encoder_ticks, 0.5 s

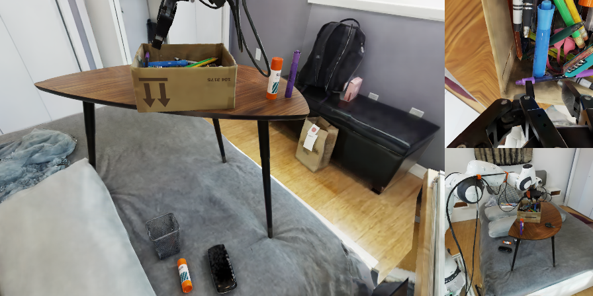R joints 1 28 8 -82 4 137 -38, 799 133 131, 41 16 -89, -67 72 -18, 32. Camera 296 548 275, 46 -65 -60, -80 -60 2
2064,2369,2144,1115,2093,3604,1619,32

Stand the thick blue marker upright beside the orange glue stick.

2067,2379,2142,1132,2090,3595,1621,32
